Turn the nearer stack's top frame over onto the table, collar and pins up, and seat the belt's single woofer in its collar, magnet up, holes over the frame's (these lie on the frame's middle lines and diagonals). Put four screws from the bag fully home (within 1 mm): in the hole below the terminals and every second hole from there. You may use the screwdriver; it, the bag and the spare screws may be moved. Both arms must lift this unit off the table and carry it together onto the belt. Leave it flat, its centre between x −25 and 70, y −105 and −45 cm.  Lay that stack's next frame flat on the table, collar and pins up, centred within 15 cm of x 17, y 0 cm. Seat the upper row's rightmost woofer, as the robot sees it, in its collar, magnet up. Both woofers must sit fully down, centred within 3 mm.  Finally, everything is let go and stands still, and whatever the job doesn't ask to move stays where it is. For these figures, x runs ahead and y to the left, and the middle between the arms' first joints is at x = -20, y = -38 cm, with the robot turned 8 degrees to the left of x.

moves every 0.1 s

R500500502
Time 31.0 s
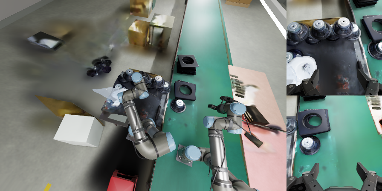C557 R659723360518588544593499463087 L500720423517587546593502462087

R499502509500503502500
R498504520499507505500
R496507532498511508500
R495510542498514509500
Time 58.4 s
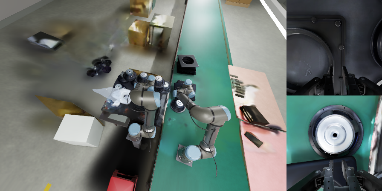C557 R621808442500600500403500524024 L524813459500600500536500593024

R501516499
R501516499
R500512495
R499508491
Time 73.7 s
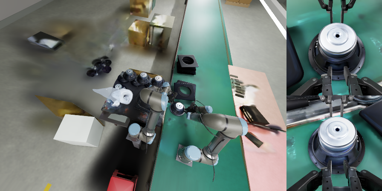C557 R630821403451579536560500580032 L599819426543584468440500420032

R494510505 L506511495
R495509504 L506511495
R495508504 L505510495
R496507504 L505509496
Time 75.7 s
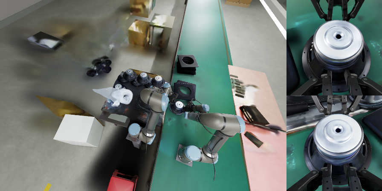C557 R623819406451580536560500580032 L601818423543584468440500420032

R493484502 L494484501
R492484503 L494484502
R492483503 L493484502
R492483503 L493483502
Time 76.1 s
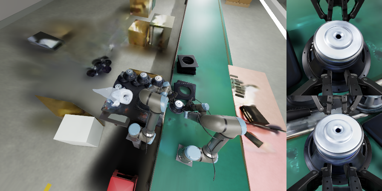C557 R621815407451580536560501580032 L598814423543584468440500420032

R492482503 L493482502
R492482503 L494482502
R492482503 L494482502
R493484503 L494484502
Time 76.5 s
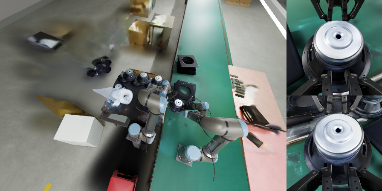C557 R618809407451580536560501580032 L595808424543584468440500420032

R495489502 L497490501
R498494502 L499495501
R500497501 L501498500
R500497501 L501498500
R500497501 L501498500
R500498501 L501498500
R500498501 L501498500
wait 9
R494499502 L495499501
R488499503 L489499502
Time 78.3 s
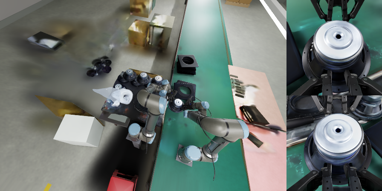C557 R616807408451580536560500580032 L594806424543584468440500420032

R483499504501499500500 L484499502
R483499504 L484500501500499500500
R484499504500498500500 L484500501
R483500504 L484500501500498500500
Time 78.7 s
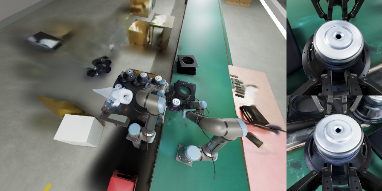C557 R610806409451580536559500581032 L588806425544584469441500419032

R483500504 L484500501
R485500503500499500500 L485500501
R485500503 L486500501499499499500
R485500503500498499500 L486500501
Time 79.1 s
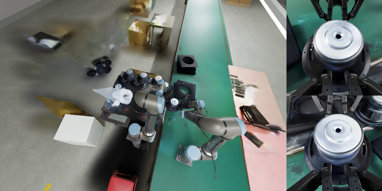C557 R605806410451580535558500582032 L582806426544584469443500418032

R483500504 L484500502
R483499504 L484500502
R483499504 L484500502500499500500
R483499504500499500500 L484500501
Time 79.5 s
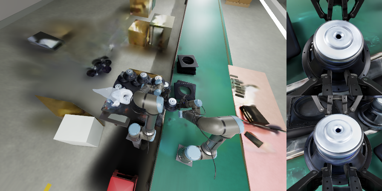C557 R599806411451580534557500582032 L577806427545584469443500418032

R483500504 L484500501500498499500
R485499504500498500500 L485500501
R485500504 L486500501
R485499504 L486499502499499500500
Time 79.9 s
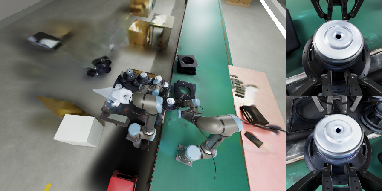C557 R594806412451580533555500583032 L571806428546584470445501417032

R483500504500499500500 L484500501
R483499504 L484500501
R483500504500498500500 L484500501500499499500
R483500504 L484500501
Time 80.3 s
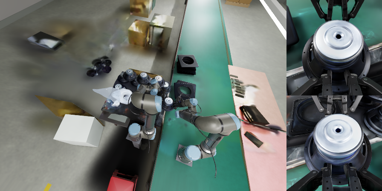C557 R588806413450580532554500584032 L565806429546583470446500416032

R483500504 L484500502
R485500504500499500500 L486500501500499500500
R485499504 L485500501
R485499504500498499500 L485500501499498500500
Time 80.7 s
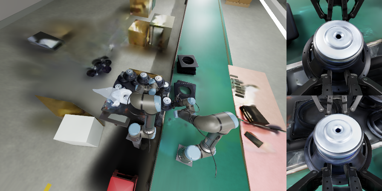C557 R584806415450581532553500585032 L560806430547583471447501415032

R483499504 L484500501
R483500504 L484500501
R483500504 L484500501500499499500
R483500504500498500500 L484500502
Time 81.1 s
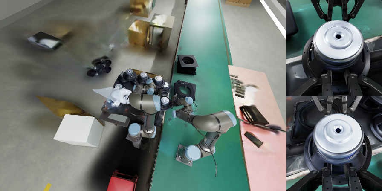C557 R577806416450581531552500585032 L554806430548583471448500415032

R483499504 L484500502
R485500503 L486500501
R485500503 L485500501500499500500
R485500504500499500500 L485500501
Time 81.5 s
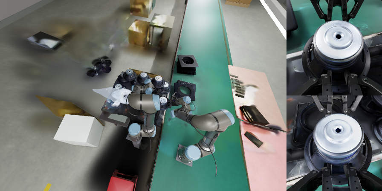C557 R572806417450581530551500586032 L548806431548583472449500414032

R483499505 L484500502499498500500
R483500504 L484501501
R483500504500499500500 L484501501
R483500504 L484500501500499499500
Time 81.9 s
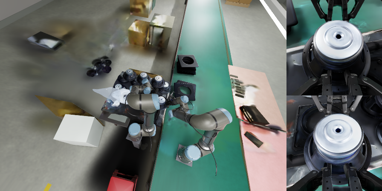C557 R567806418450581529550500587032 L542806432549583472450500413032

R483499504500498500500 L484500501
R485500503 L486500501
R485499504 L486500501499499500500
R484500504500499500500 L485500501
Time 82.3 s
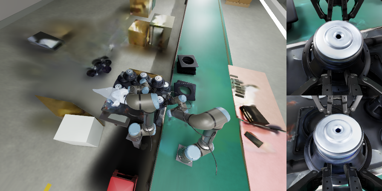C557 R561806419450582528549500587032 L537806433550582472451500413032

R483499504 L483500501500498500500
R483500504500498499500 L484500501
R483500504 L484500501
R483500504 L484501502499499499500
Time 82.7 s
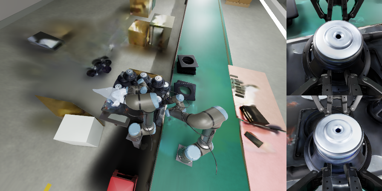C557 R556806420450582527547500588032 L531806434550582473453500412032

R483499504500499500500 L484500501
R485499504 L486500501
R485500504 L486500501
R485500504500499500500 L486500501499499500500
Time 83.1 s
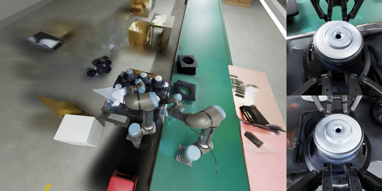C557 R550806422450582526546500589032 L525807435551582473454500411032

R483499504 L484501502
R483499504500498500500 L484501502499498500500
R483500504 L484501501
R483500504 L484501501
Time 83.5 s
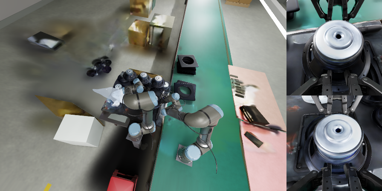C557 R545806423449582525545500589032 L520807436551582474455500411032

R483500504500499500500 L484500501500499499500
R485500504 L486500501
R486501504 L487501501
R486503503500499499500 L487503500499499500500
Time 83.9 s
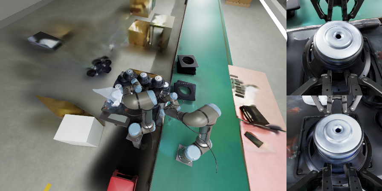C557 R539806424449583525544500590032 L514807436552581475456500410032

R485502504 L486504501
R486502503 L487504501
R487502503500499500500 L488503501499499499500
R488502503 L489503500
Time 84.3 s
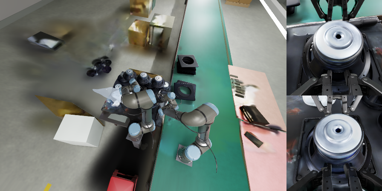C557 R535807425450583524543500590032 L509808437553581475457500410032

R489502503 L490502500
R492501502 L494502500
R492501502500499500500 L494502500
R493501502 L494503500
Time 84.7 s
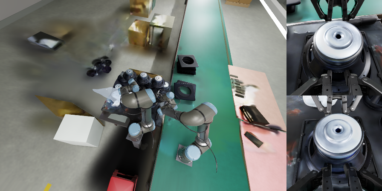C557 R532808425450583524543500590032 L507808438553581475458500409032

R492502502 L493503500
R493502501 L494503499499499500500
R493502502 L495503500
R494501502 L496503500
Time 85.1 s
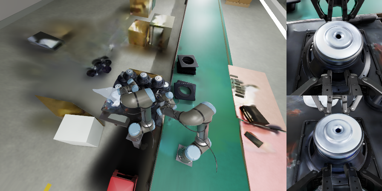C557 R530809426450583523542500591032 L504809438553581475458500409032

R495501502 L496503500
R495501501 L497502499
R495501501 L497502499
R495501502500499500500 L497502499
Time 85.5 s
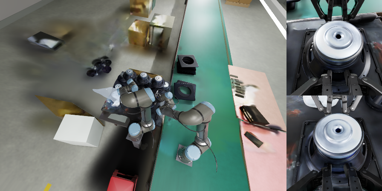C557 R529809426450583523542500591032 L503810438553581476459500409032

R496500502 L497502499
R496500501 L498502499
R496500501 L498502499500499499500
R496500501 L498502499
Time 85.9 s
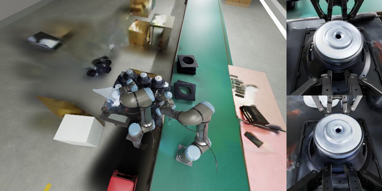C557 R528810426449583522541500591032 L502810438553581476459500409032

R496500502 L498501500
R497500501 L499501499
R496501501 L498501499
R496501501 L498502499
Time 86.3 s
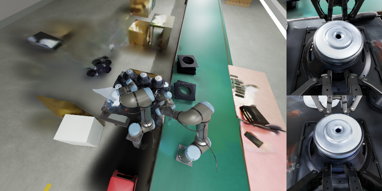C557 R527810427449583522541500591032 L501810438554581477459500409032

R496501501 L498502499
R497500502 L498502499
R497500501
R498500501
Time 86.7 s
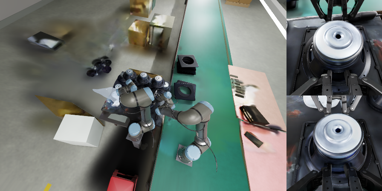C557 R526810427449583522541500591032 L500811438554581477460500409032

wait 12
R500501501499499501500 L501502498498500500500
R501502501 L502503498497499501500
R502503500498499502500 L503504497497499501500
R501502500 L503503498
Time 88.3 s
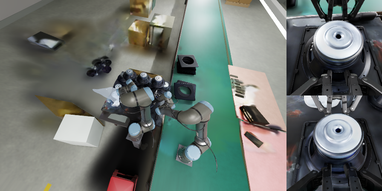C557 R526811427449583521540502592032 L501811438553581475460498408032

R500502500 L502503498
R500503501 L501504499
R500503501 L501504498
R500503501 L502504498
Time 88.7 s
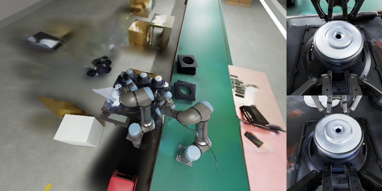C557 R526812427448583520540503592032 L501812438553581475460498408032

R500503500 L502504498
R500502501 L502504498
R500502500 L502504498
R500502501 L501503498
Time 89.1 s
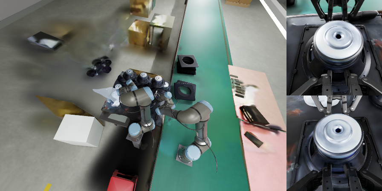C557 R526813427448583520540503592032 L501813438553581475460498408032

R500503501 L501504498
R500503501 L501504498
R500503501 L501504498
R500502500 L501504498
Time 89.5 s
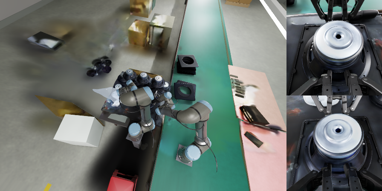C557 R526814427448583520540503592032 L501814438553581475460498408032

L501503498
L501502498
L501501498
L501501498
L501501498
L501501499
L501501499
L501501499
L501501499
hold
L501501499
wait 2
R500500501 L502500498
R501500500500499500500 L503500498499500500500
L503501498
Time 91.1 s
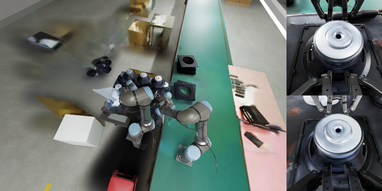C557 R527814427448583520540503592032 L501815438553581475460498408032

L502501498
R500501501 L501502498
R500502501 L501503498
R500504501 L501505498
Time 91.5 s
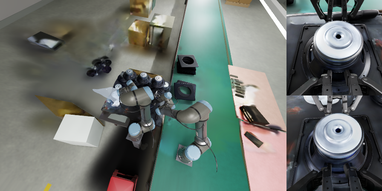C557 R527815426448583519539503592032 L501815438553581475460497408032

R499504501 L501506499
R500504500 L500505499
R501502500 L499502499
R502502499 L498501500
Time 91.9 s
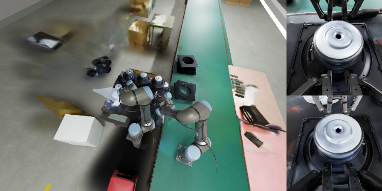C557 R527816427448583520539503592032 L501816438553581475460497408032

R502502499 L496500500
R506497498 L494495502
R509492497 L492490503
R510490497 L492489504
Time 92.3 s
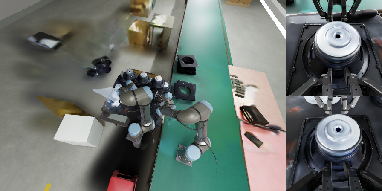C557 R528814426447583520539503592032 L499814439553581474460497408032

R509490497 L491489504
R509489497 L491489504
R509490497 L491489504
R509489497499500500492 L492489503500500500520
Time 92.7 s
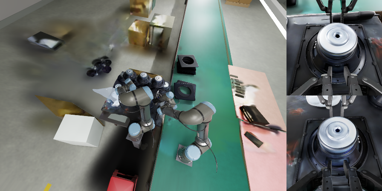C557 R531810425447583520539503592031 L497810440553581474460497408032

R510490497499500500492 L491488503500500500520
R508492498500500500493 L493491503500500500519
R504497499 L496496502500500501507
hold
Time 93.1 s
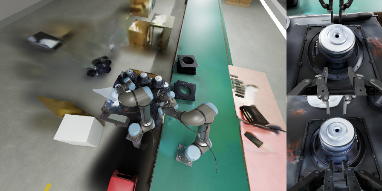C557 R533807424447583519539503592024 L495808441553581474460497408052

hold
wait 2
L497499502
L489496509499504501500
L478492519499508502500
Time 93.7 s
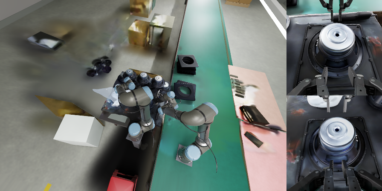C557 R533807424447583520539503592024 L492807443552581473458496409052

L466489528498512503500
L458486533498515504500
L452483536497517504500
L449481537496519504500
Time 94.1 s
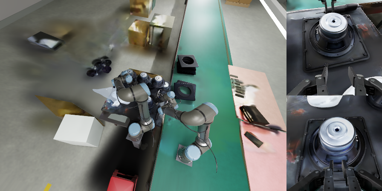C557 R533807424447583520539503592024 L477801455541583462442492419052

L450480535495519504500
L452481532495519503500
L457482527496518502500
L463485522496516501500
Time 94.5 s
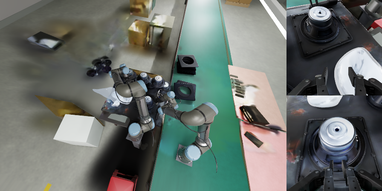C557 R533807424447583520539503592024 L460793466528582450426485435052

L472488516497512501500
L483493510497508500500
L492498504499503500500
L498501500
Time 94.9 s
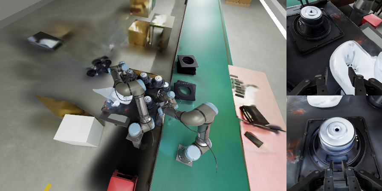C557 R533807424447583520539503592024 L454791469523581445420483442052

L500502499
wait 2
L500506498499501500500
L501512497
L501517496500502500500
